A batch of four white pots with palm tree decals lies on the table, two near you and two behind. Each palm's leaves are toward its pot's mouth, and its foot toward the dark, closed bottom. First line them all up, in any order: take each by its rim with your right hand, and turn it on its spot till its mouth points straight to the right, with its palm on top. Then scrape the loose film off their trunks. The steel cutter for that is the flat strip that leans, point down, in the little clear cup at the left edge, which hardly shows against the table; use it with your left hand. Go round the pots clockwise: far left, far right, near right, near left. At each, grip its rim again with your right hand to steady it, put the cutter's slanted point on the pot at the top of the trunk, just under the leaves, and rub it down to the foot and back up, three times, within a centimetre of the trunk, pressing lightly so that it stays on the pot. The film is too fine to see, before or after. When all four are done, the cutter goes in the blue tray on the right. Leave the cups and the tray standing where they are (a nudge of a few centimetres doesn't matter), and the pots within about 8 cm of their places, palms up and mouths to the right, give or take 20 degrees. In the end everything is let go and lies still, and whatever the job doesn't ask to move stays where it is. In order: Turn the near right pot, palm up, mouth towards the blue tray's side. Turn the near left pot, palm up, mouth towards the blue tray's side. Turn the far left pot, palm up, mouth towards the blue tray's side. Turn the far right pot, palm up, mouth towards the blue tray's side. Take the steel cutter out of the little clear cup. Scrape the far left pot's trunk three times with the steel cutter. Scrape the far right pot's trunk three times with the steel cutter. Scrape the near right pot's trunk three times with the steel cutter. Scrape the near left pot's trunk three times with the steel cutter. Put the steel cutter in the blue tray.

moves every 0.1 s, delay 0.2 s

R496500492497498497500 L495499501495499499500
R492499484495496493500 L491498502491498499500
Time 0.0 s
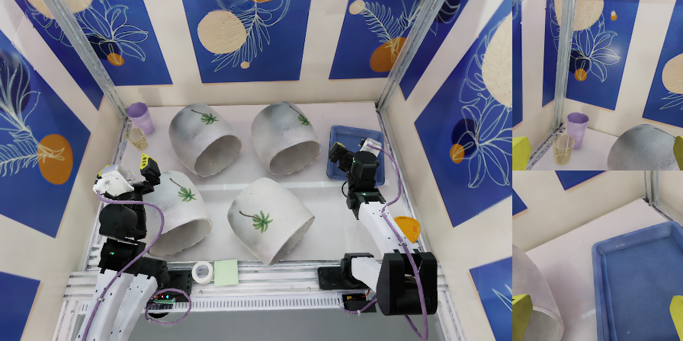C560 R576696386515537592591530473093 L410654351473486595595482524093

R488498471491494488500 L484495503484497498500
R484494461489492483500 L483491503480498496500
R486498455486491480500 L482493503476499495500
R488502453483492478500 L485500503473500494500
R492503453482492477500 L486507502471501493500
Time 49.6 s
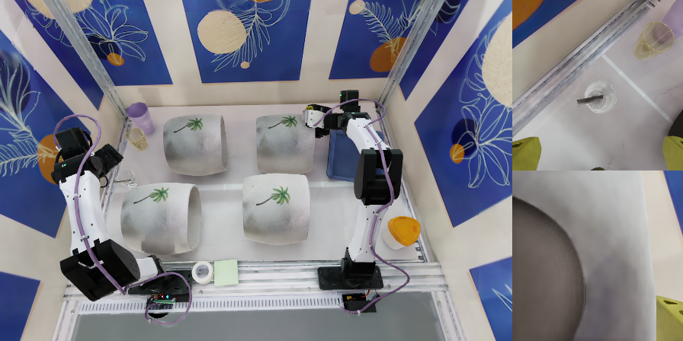C560 R540706426429553546507440580063 L375687365468579551566480572079

R527444485511499500500 L483542517501486493500
R525440483511498500500 L483541516501486494500
R524448494507501499500 L484543513501488495500
R523460504501504499500 L485544510501489496500
R509459505502503499500 L488532506501492498500
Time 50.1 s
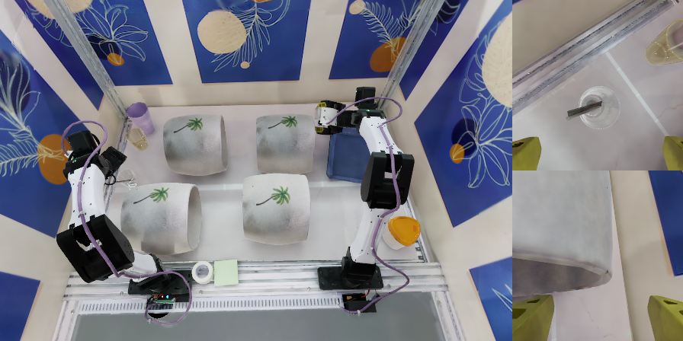C560 R552696424431551551508435576063 L371702372469583547554474580079

R497461503502502499500 L491519504501494499500
R488466501502501499500 L493507502501496501500
R489474500 L494505501500496501500
R478475501502501500500 L495507499499497500500
R469477502502502500500 L495508498499497500500
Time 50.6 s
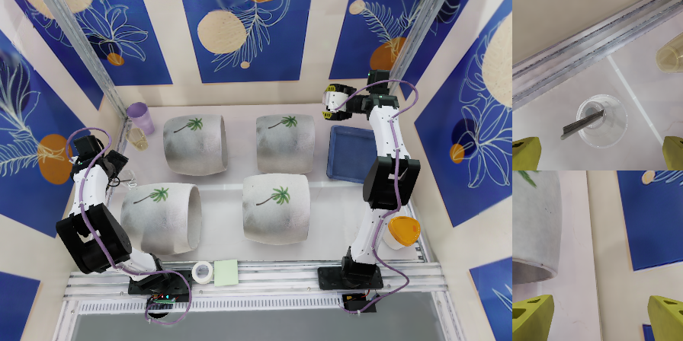C560 R552678427432548556508430571063 L369709374469583547550472582079

R468477502503502500500 L496508497498497500500
R463477502504503500500 L497507497498498500500
R462478502504503500500 L498505497
R464479503505504500500 L499502498
R462478502506504500500 L499501499
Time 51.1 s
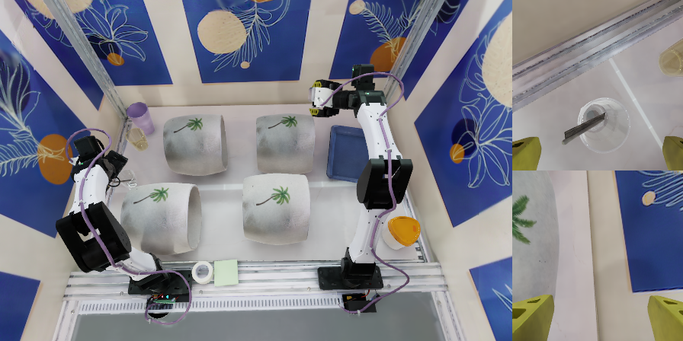C560 R539677427432550553507432573063 L368710373468583546548472583079

R461476501507504501500
R460476501507505501500
R471477501507505501500
R471478500508505501500
R470478499508505501500
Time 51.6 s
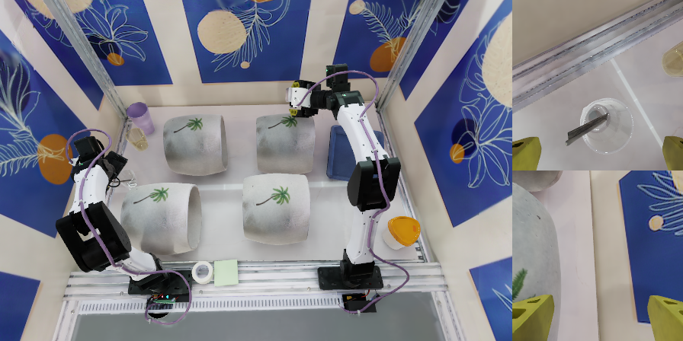C560 R521677425432551552505433574063 L368710373468583545547473584079

R464479498508505501500
R470478497508504502500
R469477497508505502500
R470477499508506502500
R464475498508506502500
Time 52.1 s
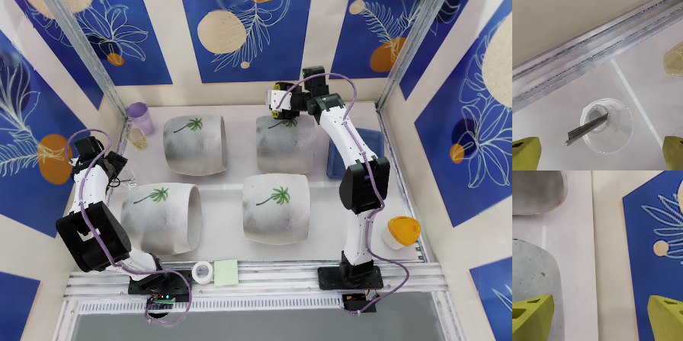C560 R507677423432551552504431573063 L368711373468583545547473584079

R470475499508505503500
R468474501508505503500
R468474504509506504500
R462476505509507504500
R468482505507506503500
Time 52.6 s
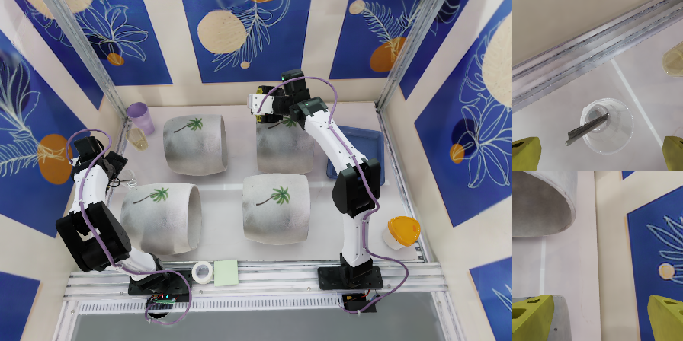C560 R494674420434551555505430571063 L368711373468583545547473584079

R468492506506505504500
R470499507507504504500
R466503507507504505500
R472500507507503505500
R475511506506502505500
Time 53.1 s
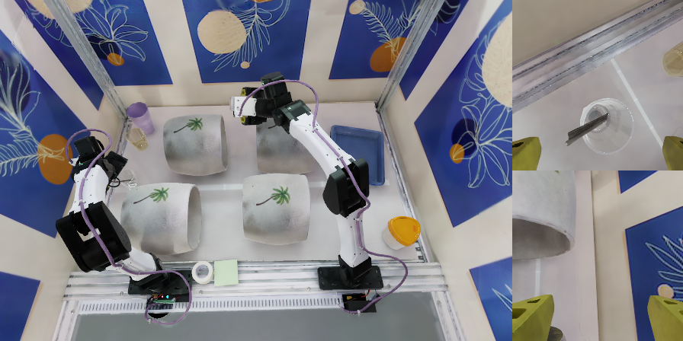C560 R481676418434550556505428570063 L368711373468583545547473584079

R481520509506501505500
R483527510506500506500
R484522510506500505500
R483515509507499506500
R483506509508499507500
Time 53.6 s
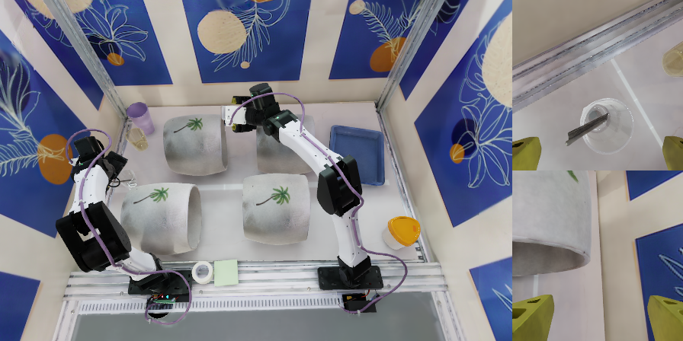C560 R474688418432550554504429570063 L368711373468583545547473584079

R484503508508499507500
R485503507507499506500
R486504506505498506500
R487503504505498505500
R488500505504499505500
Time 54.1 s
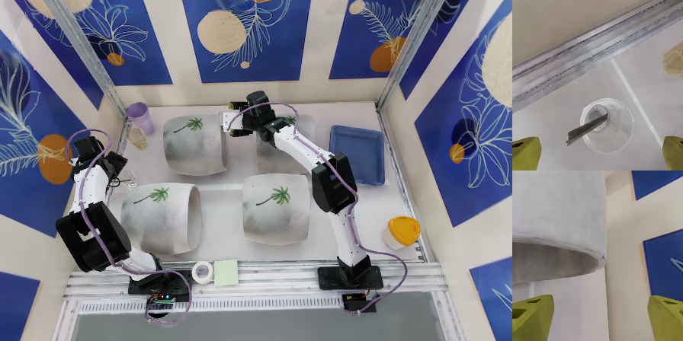C560 R471694420431546555505426567063 L368711373468583545547473584079

R487498505504499505500
R486496506504499505500
R485492507505499505500
R486485506506499506500
R489480505506500506500
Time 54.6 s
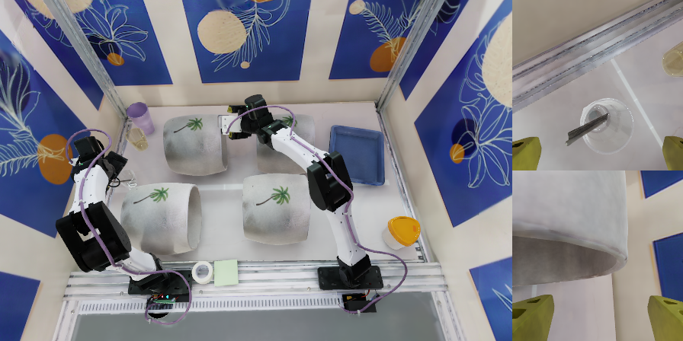C560 R469700421431548554503428569063 L368711373468583545547473584079

R490478503506500506500
R491478504506500506500
R491480503506500506500
R491480503506500506500
R492482503505500505500
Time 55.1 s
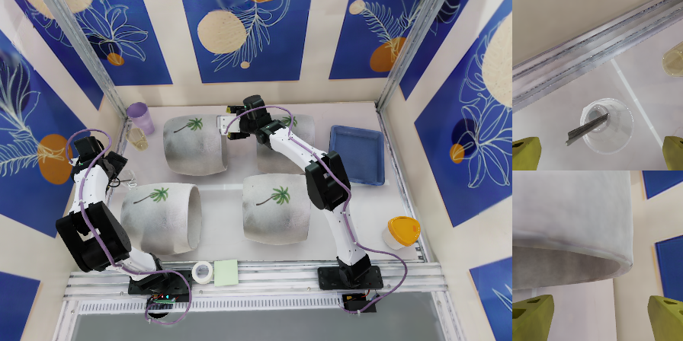C560 R468699422430547554504427568063 L368711373468583545547473584079

R495485503504500504500
R498489503503500503500
R500496502
hold
R501502500
